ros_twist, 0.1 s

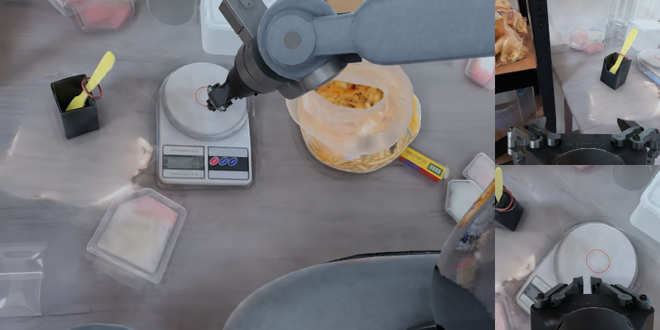R 462 49 75, 24 18 -96, 59 -81 0, 11. L 300 446 108, 75 -32 -58, -38 -93 2, 103. Camera 6 195 853, 40 -22 -89, -8 -98 20

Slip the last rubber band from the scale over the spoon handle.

right_twist: {linear: {x: 0.073, y: 0.055, z: -0.027}, angular: {x: 0.00, y: 0.00, z: 0.00}}
right_gripper: {position: 0.010}
left_twist: {linear: {x: 0.000, y: 0.000, z: 0.000}, angular: {x: 0.00, y: 0.00, z: 0.00}}
left_gripper: {position: 0.103}
